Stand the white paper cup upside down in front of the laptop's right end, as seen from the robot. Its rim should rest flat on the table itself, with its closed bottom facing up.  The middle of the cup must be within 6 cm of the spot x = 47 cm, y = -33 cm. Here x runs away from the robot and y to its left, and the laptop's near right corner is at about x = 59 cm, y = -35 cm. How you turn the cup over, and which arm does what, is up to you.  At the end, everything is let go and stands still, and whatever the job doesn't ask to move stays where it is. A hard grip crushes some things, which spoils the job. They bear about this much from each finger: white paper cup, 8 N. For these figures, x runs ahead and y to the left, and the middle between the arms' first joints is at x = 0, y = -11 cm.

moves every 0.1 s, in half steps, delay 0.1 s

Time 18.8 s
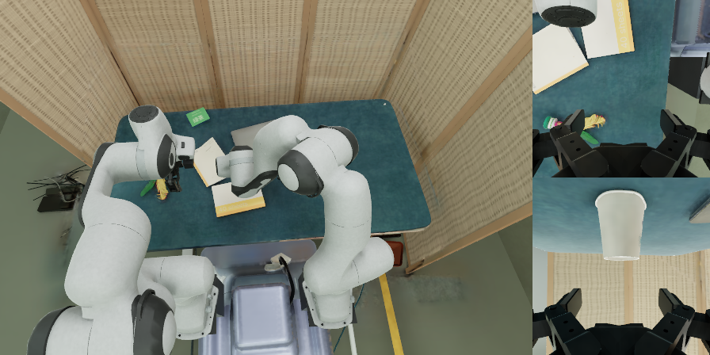C562 R531764408593529524475500597085e529653345 L425724367500600500509500400085e434638249

hold
hold
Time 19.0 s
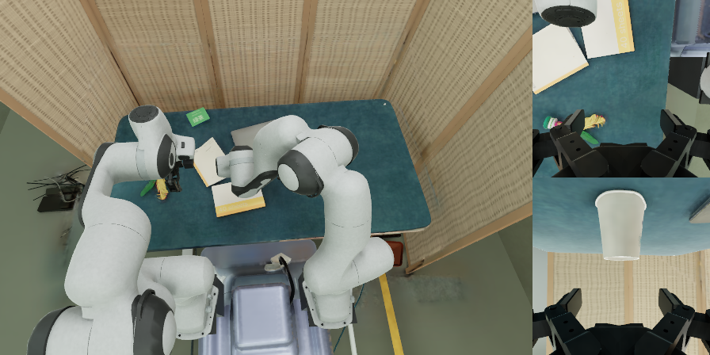C562 R531764408593529524475500597085e529653345 L425724367500600500509500400085e434638249

hold
hold
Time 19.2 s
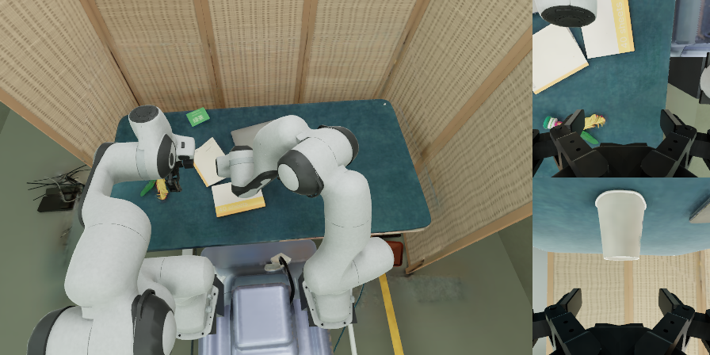C562 R531764408593529524475500597085e529653345 L425724367500600500509500400085e434638249

done
